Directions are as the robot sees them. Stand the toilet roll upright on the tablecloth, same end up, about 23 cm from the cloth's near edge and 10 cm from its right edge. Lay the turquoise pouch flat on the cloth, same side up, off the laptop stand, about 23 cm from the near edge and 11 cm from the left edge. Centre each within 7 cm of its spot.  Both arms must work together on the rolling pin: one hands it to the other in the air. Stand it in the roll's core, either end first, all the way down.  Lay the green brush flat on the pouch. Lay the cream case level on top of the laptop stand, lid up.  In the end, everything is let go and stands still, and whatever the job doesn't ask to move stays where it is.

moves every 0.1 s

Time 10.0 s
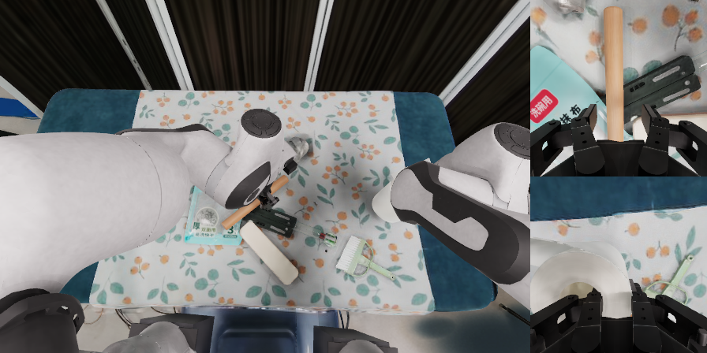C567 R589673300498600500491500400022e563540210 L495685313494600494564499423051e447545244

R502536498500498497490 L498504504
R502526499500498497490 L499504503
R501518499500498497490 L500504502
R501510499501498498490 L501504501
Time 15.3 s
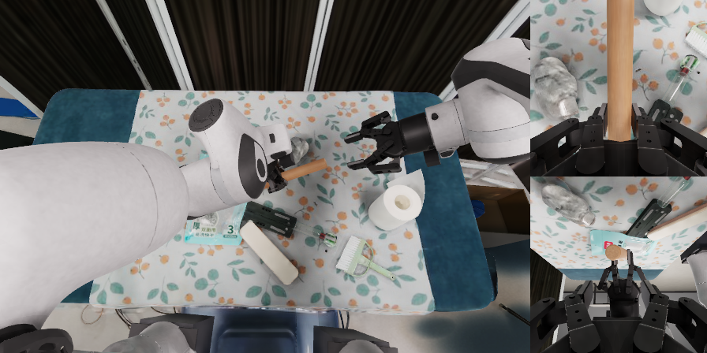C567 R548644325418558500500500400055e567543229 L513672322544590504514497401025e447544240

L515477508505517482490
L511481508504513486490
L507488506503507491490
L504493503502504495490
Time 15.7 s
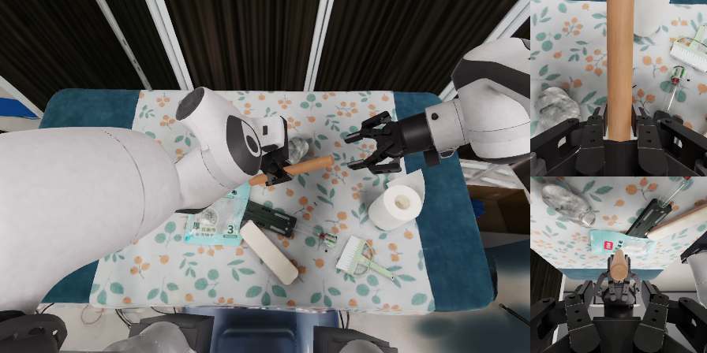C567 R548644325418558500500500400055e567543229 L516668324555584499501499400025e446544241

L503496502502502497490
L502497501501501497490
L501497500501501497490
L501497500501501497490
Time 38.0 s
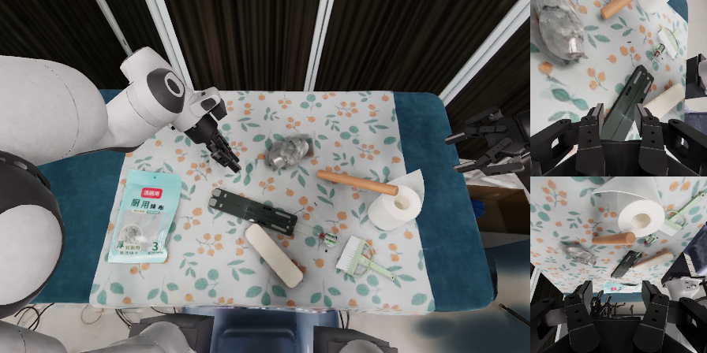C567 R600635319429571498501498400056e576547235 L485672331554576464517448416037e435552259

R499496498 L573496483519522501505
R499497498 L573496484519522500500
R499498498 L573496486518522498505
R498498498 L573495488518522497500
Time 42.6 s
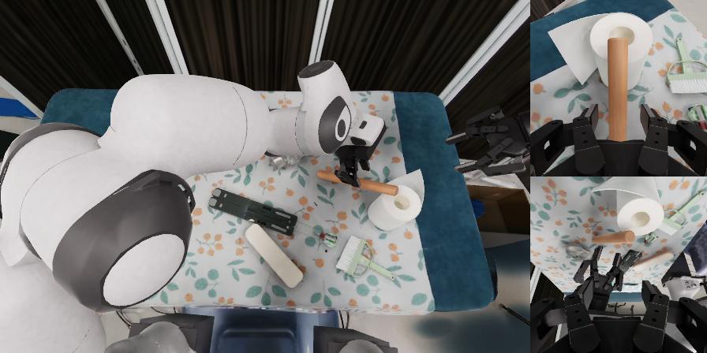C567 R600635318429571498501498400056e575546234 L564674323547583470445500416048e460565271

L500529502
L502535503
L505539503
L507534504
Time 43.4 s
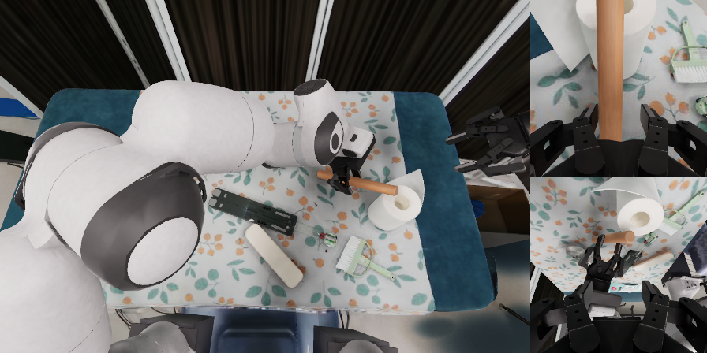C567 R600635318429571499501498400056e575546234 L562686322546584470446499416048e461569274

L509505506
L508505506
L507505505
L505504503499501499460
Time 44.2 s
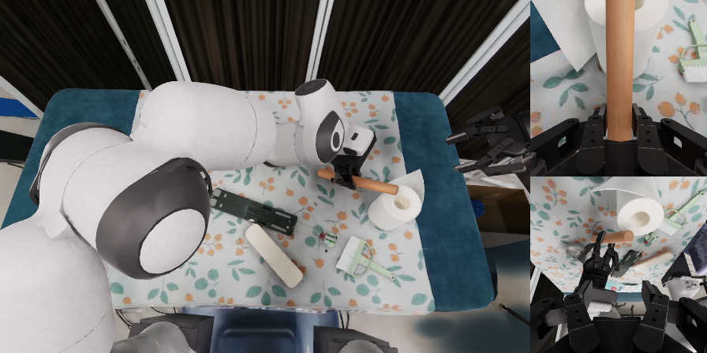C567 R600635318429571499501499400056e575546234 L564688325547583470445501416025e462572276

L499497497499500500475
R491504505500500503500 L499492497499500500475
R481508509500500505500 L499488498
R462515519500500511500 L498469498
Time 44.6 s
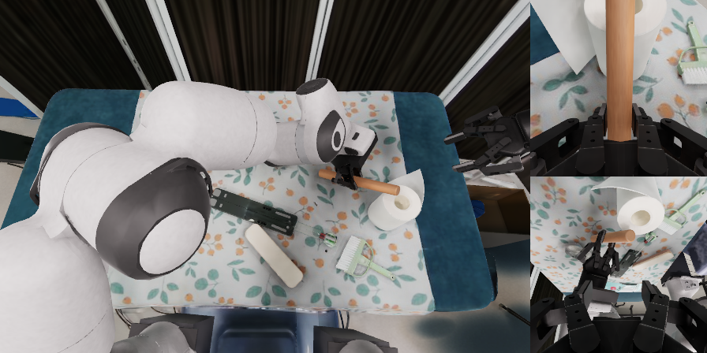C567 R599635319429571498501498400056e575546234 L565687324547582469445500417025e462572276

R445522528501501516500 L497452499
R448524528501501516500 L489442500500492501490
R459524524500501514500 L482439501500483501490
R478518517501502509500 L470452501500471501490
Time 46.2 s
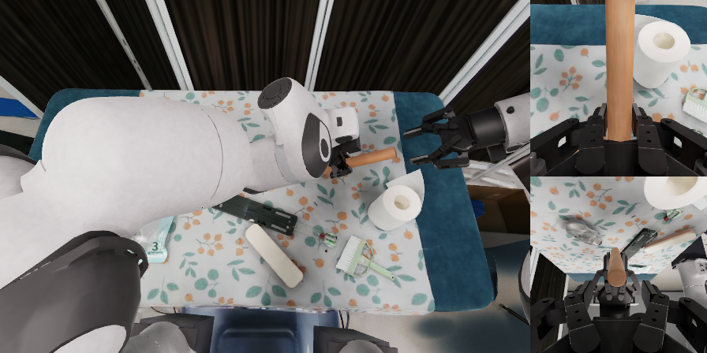C567 R582642327418557499500500400056e575549242 L553665328557582499498500400025e454552256

R499496501 L492496497
R499496500 L495497498
R500497500 L498499499
R500497499
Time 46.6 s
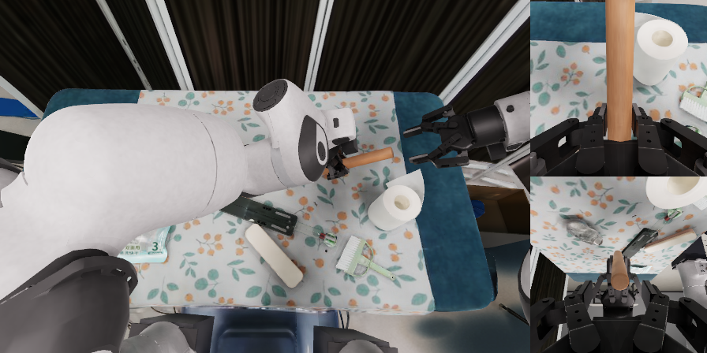C567 R582642327418558499501500400056e575549242 L550664327557582500500500400025e453551253

R500498499 L502501501
R500498498 L503501502
R500499498 L503501502
R500499498 L503501502
L503501502
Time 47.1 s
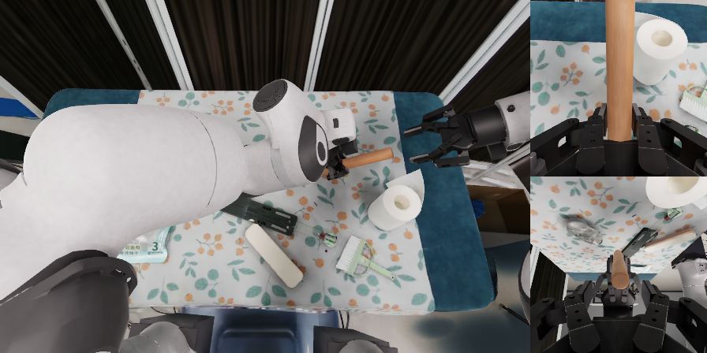C567 R582642327418557499501500400056e575549242 L550664327557582500500500400025e453551253

L503501502
L503501502
L503501502
R496501499 L503501502
R492502498 L503501502
R484506497499500501500 L503502502
R476510495 L502502501
R470515495 L501502501
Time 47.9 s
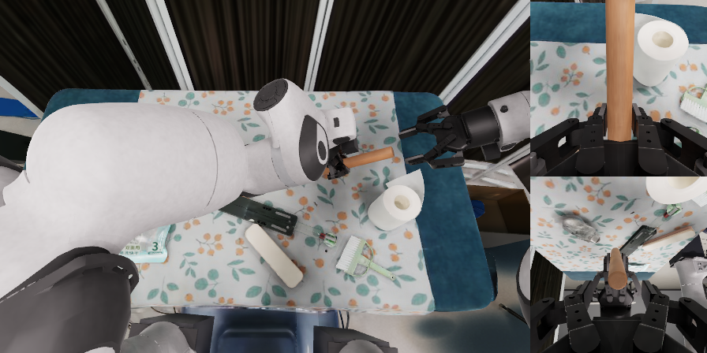C567 R579643327417556497503499400056e574549242 L551664327557582500500500400025e454551254

R467518497
R468518498501503500500
R471517499501503500500
R478512498502503500500
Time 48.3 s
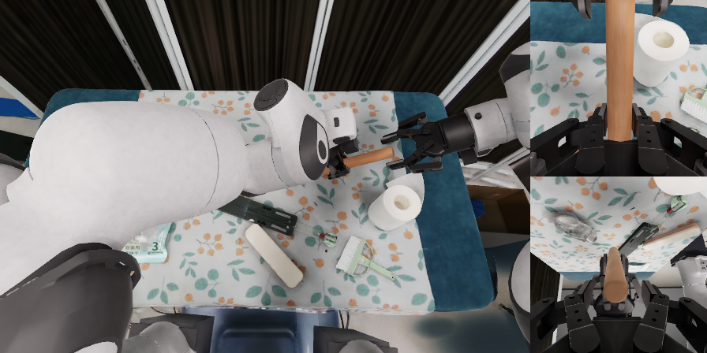C567 R570648326417555496503498400056e573549242 L551665327557582500500499400025e454551254

R484509498502503499500
R490505499502503499500
R493502499502502499500
R495501500502502499500
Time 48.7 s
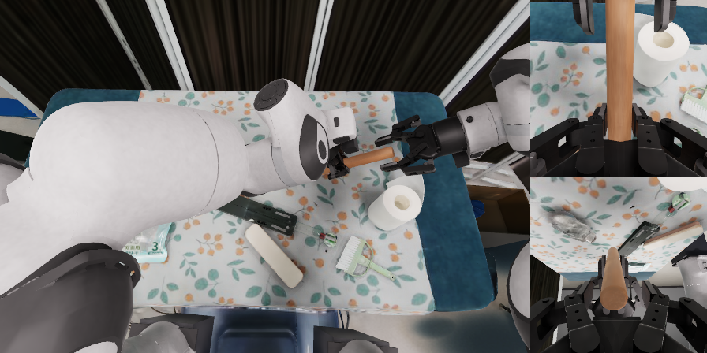C567 R568649326417555496502497400056e572549241 L551665327557582500500499400025e454551254

R495501500502502499500
R495502500502502499500
R495502500502502499500
R496502499502502499460
R498500499502501499460
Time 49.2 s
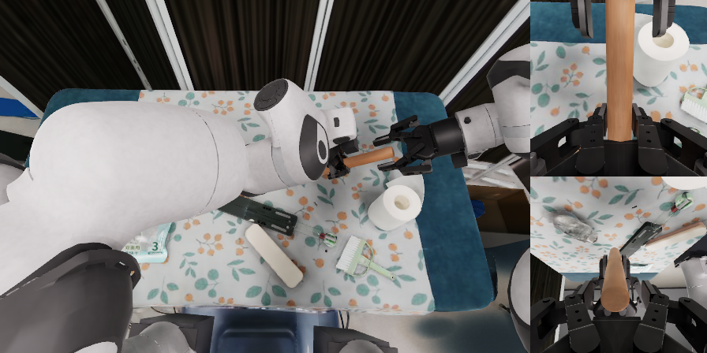C567 R567650326417556498501498400048e572548241 L551665327557582500500500400025e454551254

R500500499501501499460
R501499500501500500460
R501500498500499500475
R500500498500499501475
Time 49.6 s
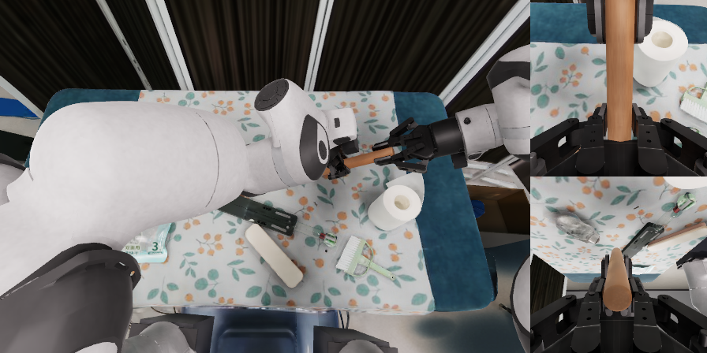C567 R567650326417556500500499400025e571548239 L551664327557582499499500400025e454551254

R500500498500499501475
hold
L498500501500499500535
L498499501500499500535
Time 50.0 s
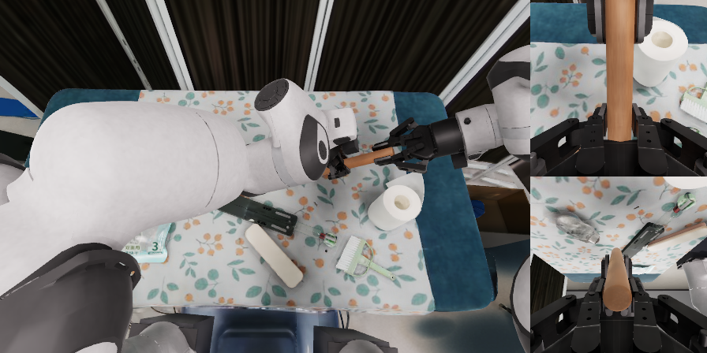C567 R567650326417556500500500400025e571548239 L551664327557582499499500400029e454551254

L498499501500499500535
L499500500500499500527
L499500499500499500515
R501500503 L500500498
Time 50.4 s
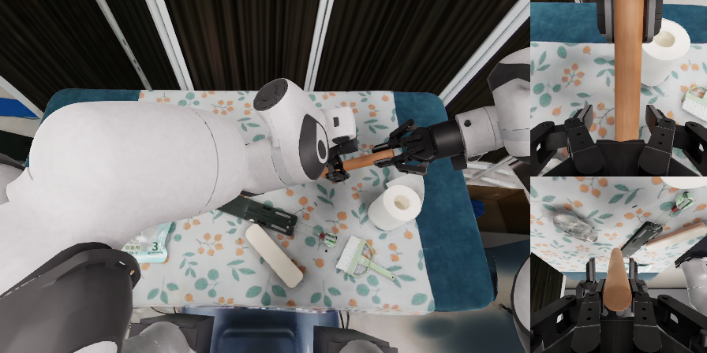C567 R567650325417555499501500400025e571548239 L551664328557582500500500400059e454551254

R501500503 L495492497
R501500503 L490485497
R508495503 L476470495500501501500
R516490503 L464458490499502502500
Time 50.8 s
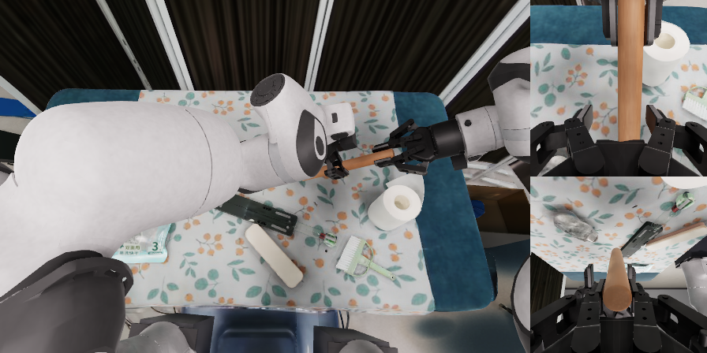C567 R567649325417555499501500400025e571547239 L549660329557582501500501400060e452550251

R527474498499500494490 L453471473500509507500
R536460493499500489490 L447488458501516512500
R535446484498500479490 L445514442503524518506
R529434478498500472490 L446532433504528521506
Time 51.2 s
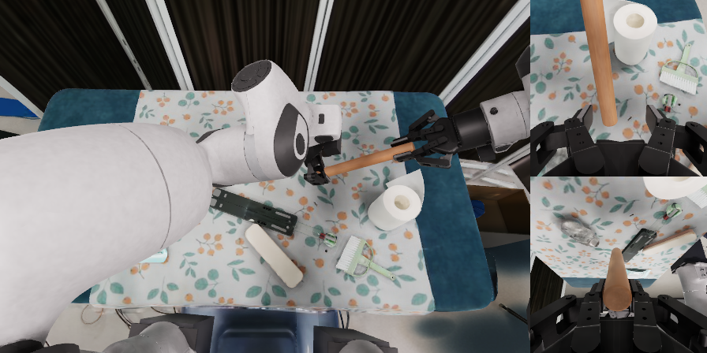C567 R576640324423564498502499400025e571545233 L536657319547588493484501401063e449544239

R521434473499501468490 L447541430506530521509
R516440473501502465490 L449543430507531521500
R513455473501502464490 L451542430509532520506
R512468472501502464490 L451540431511532520500
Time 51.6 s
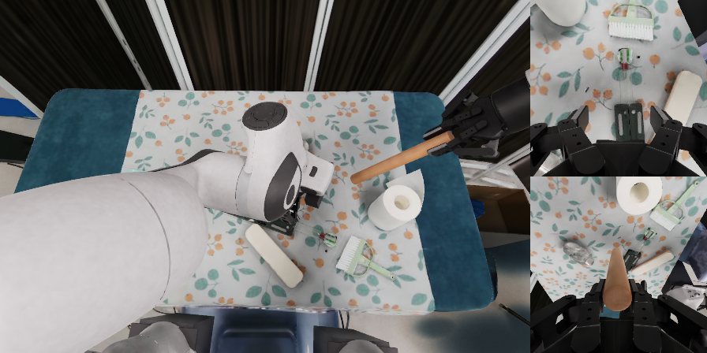C567 R583621317449586498502498400025e568541212 L522671299523596487455499411070e449542231

R513483472501502464490 L451539434514532518506
R515491473501502464490 L451539436516531517500
R515500475501502466490 L458537448514526514505
R515504477502501469490 L465536460511520511500
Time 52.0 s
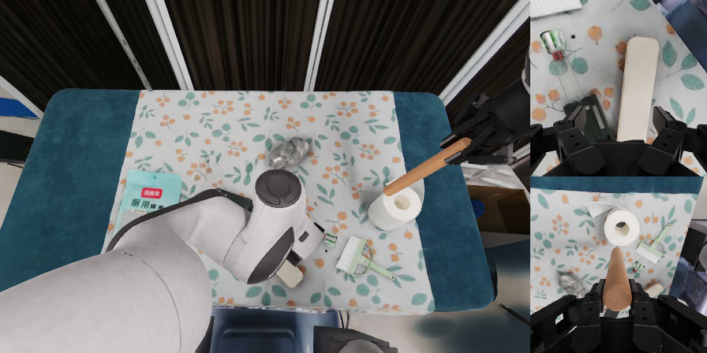C567 R586617310480598497502497400025e564541198 L509683281504600496431500428076e449541222

R513506482502501475490 L478528478507512506500
R512506486502502481490 L489522491504506503500
R511504491502502488490 L496513498501503501500
R510502495502502492490 L501509500
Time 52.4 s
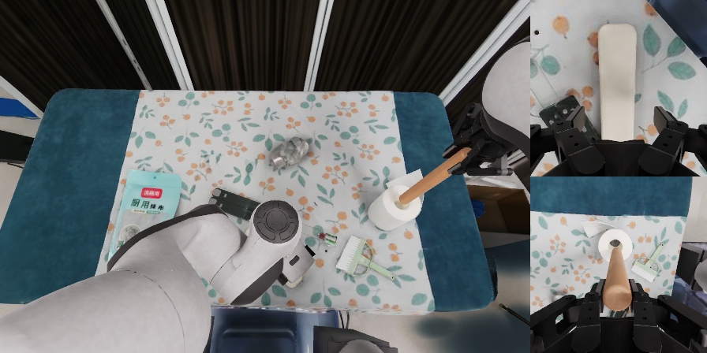C567 R588618306495600497502497400025e562541192 L504688277499600501426500433077e450541221

R509500498502502494490 L503508499
R509499499502502494490 L504507499
R508499499502502494490 L504507499
R507499499502502494490 L504506499
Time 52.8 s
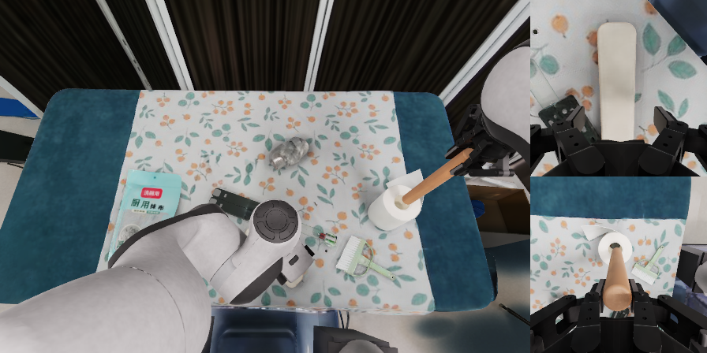C567 R589618306497600498501498400025e561541192 L504689277499600501425500434077e450541222

R505499499502501496490 L504506499
R502499498502501497490 L504504499
R501500498 L504502500
L503500501
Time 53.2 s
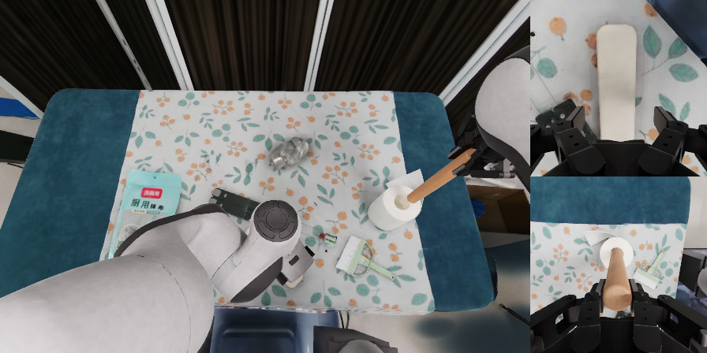C567 R590618306500600500500500400025e560542190 L505690277500600500425499434077e451542225

L502499501
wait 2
L498499500
L498499500
L498499500
L498499500
L498499500
L498499500
R500502502 L499503500
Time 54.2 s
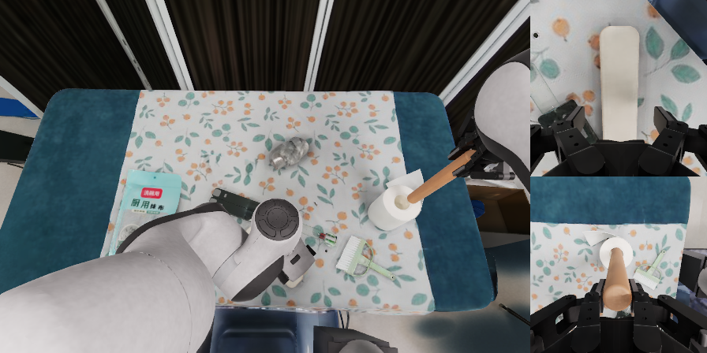C567 R590618305501600500500500400025e560542189 L506690277500600500425500434077e451542226

R500503502499500501490 L499507499501499500500
R499508502 L500519499
R498513502499500502490 L501530498
R497516503 L502537496498498498500
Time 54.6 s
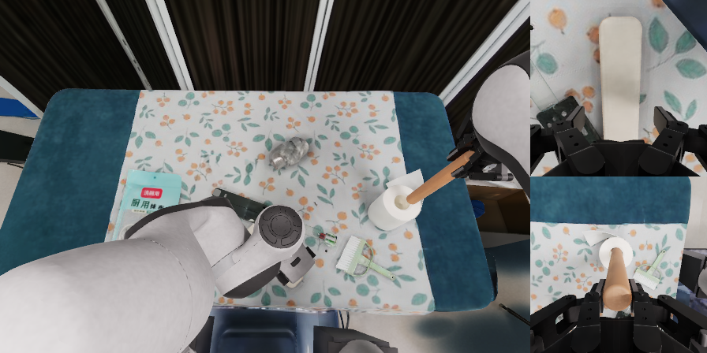C567 R589620305501600500500500400025e560542189 L505693278497600504425501434077e451543231

R497517504498500503490 L503540494496498497500
R497514504498500503490 L503534495495498497500
R497511505499500503490 L505526497496499498500
R497508506499500503490 L507515498497500499500
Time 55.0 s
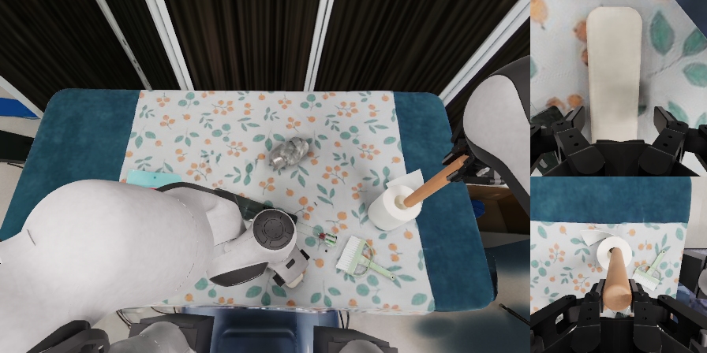C567 R589623305500600499500499400025e560542190 L504702277499600501426500432077e452546244

R497506506 L508507500
R497504505 L507503500
R497504505 L505501501
R497503505 L504502500
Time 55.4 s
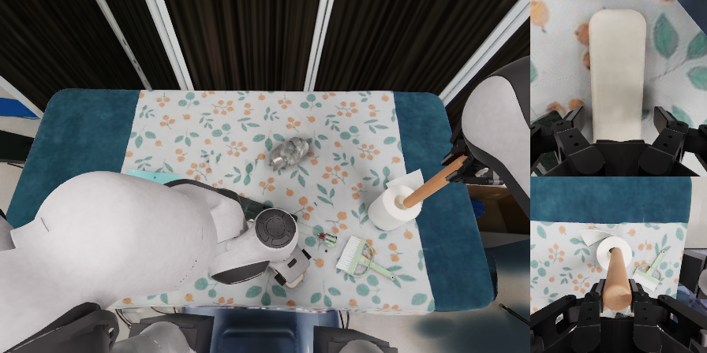C567 R589623305500600498500498400025e560542190 L505703277499600500426500433077e452547246

R497503505 L503502500
R497502505 L503502500500500499460
R497500505 L503501500500500499460
R498498504 L502501500500500499460
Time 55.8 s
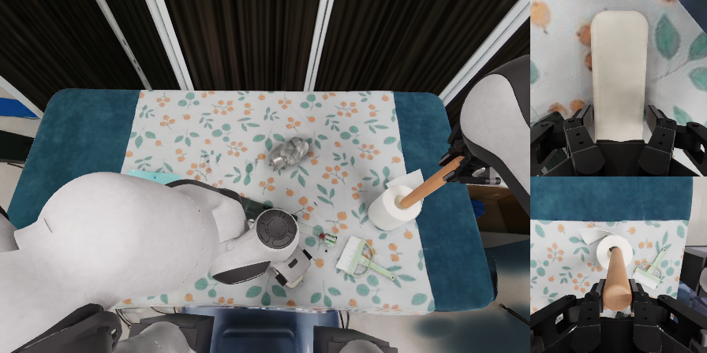C567 R589625305499600498499498400025e561541192 L505703277500600501426500433055e453547246

R498497503 L501501500500500499460
R499497501 L501501500500500500460
R499498499 L501501500499500500460
L500495499499500500460
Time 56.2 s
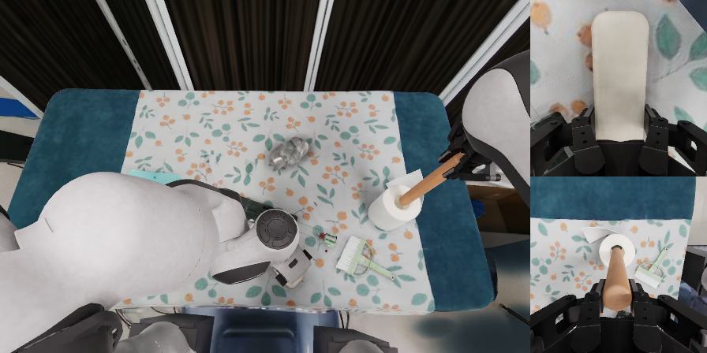C567 R589624307498600499500499400025e561541192 L506703277500600501426500433049e453547246

R499500498 L500489499
R499500498 L500469499
R500500498 L498449501
R500500498 L492443504503502502490e493478401
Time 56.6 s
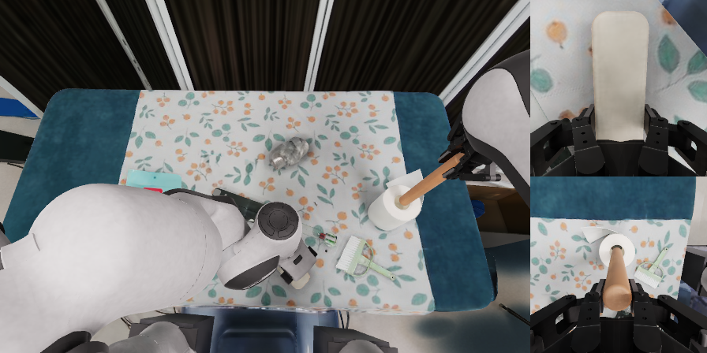C567 R589624306498600498500498400025e561541192 L510699276503600495427499431049e452546241

R500500498 L486443505505502504490e493481397
L483456504507502504490
L483472502506502504490
L485486498504502503490
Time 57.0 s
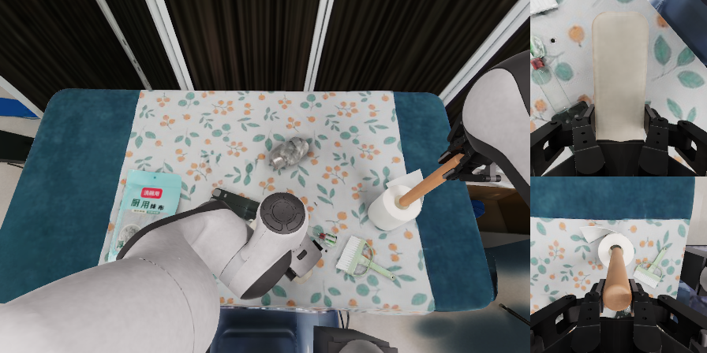C567 R588624306498600498500498400025e561541192 L509687278502600499427501432049e451542223

L485495495502501502490
L486498494
L487497495
L489496497
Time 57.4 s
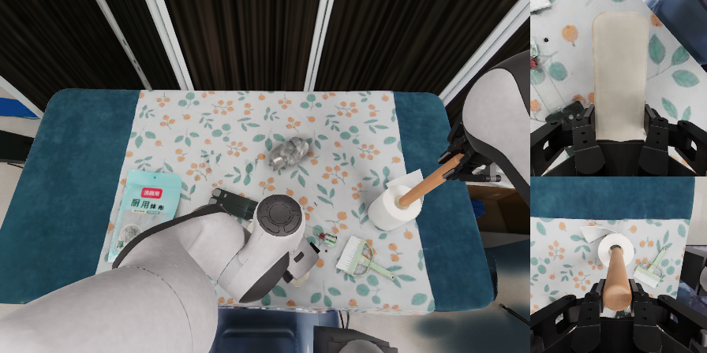C567 R588624306498600498500498400025e561541192 L507688277501600498426500432049e451542221

L492494500
L495493502
L497495503
L499497502
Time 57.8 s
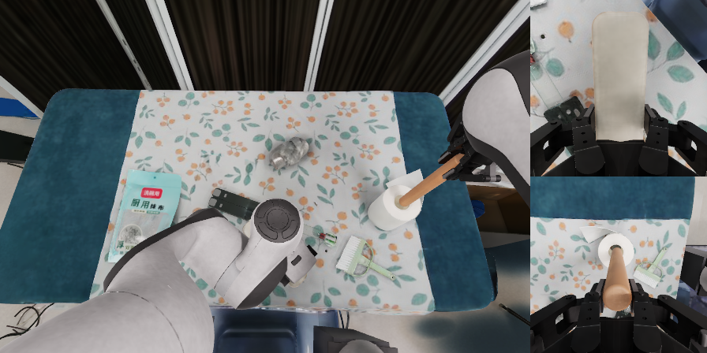C567 R588624306498600498500498400025e561541192 L506686277500600501426501433049e450541217

hold
L501502500
L501503500
L502503500
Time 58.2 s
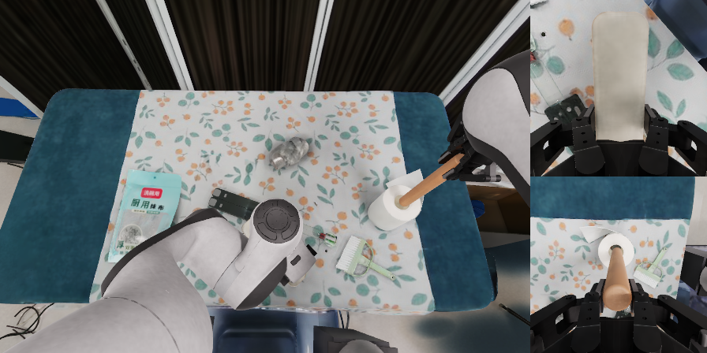C567 R589624306498600498500498400025e561541192 L505685277500600502426501432049e450541216

L502503500
L503502499
L503502499
L503502499
L503502499
L499502507498497500490
R500500500502500499490 L496501515499494500490
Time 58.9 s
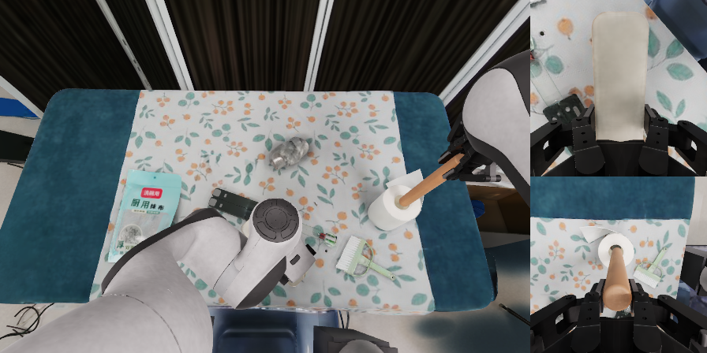C567 R588624306498600498500498400025e561541192 L505686277500600501427500432049e450541217

L488499537499485500490
R500501501 L481497556499477500490
L475496571499470500490
L472496579499467499490
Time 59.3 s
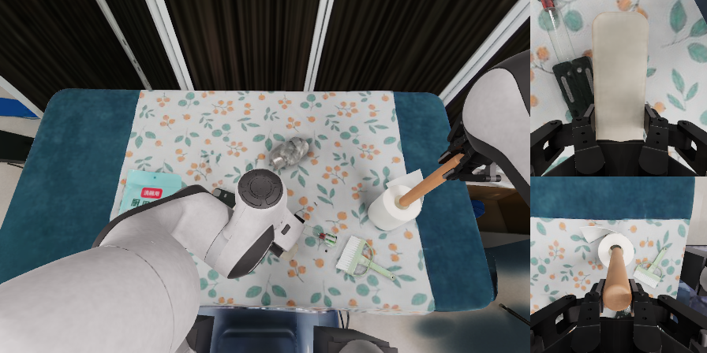C567 R588624306498600498500498400025e561541192 L497684292499600502443501418049e449542224

L477506568498471499490
R500502501 L484516555498476499490
R500505500 L495529532498485500490
R499507499 L503537516498492499490
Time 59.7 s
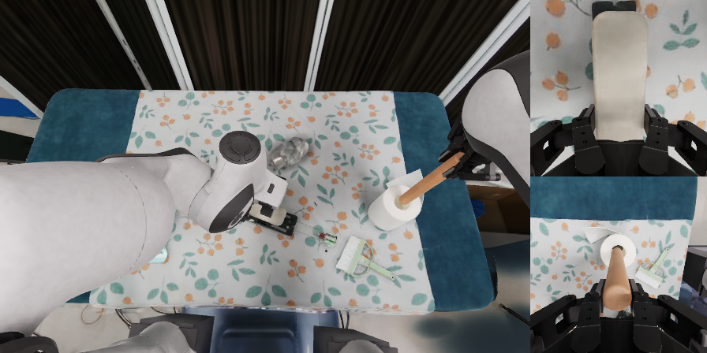C567 R589624307498600499500499400025e561541192 L490688308499600501463500407049e445544239

R499509497 L508535506499496499490
R499510497 L509530503
R499510498 L508520503
R500510498 L507512505
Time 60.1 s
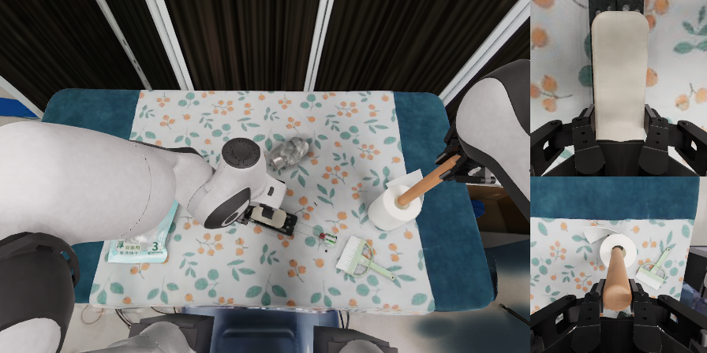C567 R588627307498600500500500400025e561541192 L491697307500600498465498407049e443548251

R500510498 L506505506
R500510498 L504501507503499500490
R500510499 L504499506503499500490
R501509499 L503499506503499501490
